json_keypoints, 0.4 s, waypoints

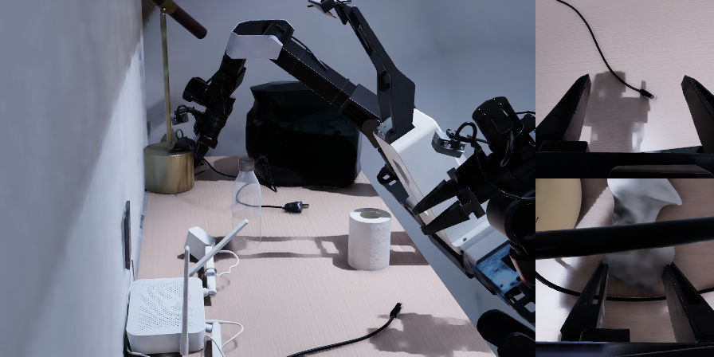R 406 -603 29, 44 -4 -90, -6 -100 1, 45. L 133 294 188, 80 -16 -58, -19 -98 1, 81. Camera 596 1406 632, -18 -93 -31, -98 19 0
{"right": {"points": [353.3, -598.4, 136.7, 407.7, -570.3, 28.5, 403.9, -634.9, 29.2]}, "left": {"points": [37.1, 313.3, 257.4, 123.5, 244.5, 188.4, 142.9, 343.6, 187.9]}}

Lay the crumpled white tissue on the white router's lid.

{"right": {"points": [330.1, -533.8, 202.8, 344.5, -555.7, 85.3, 345.0, -574.9, 90.6]}, "left": {"points": [77.8, 305.1, 273.5, 139.8, 218.7, 198.9, 184.4, 307.8, 199.3]}}
